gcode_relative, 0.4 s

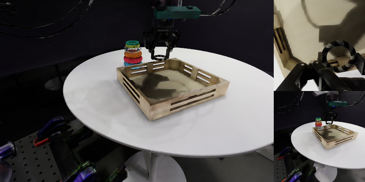R 612 25 92, -2 -1 -100, -87 50 1, 61. Camera 177 -329 267, 56 64 -52, 75 -66 -1

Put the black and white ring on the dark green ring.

G91 G1 X3.9 Y75.4 Z67.3 A-0.6 B-0.1 C0.1 S20.5
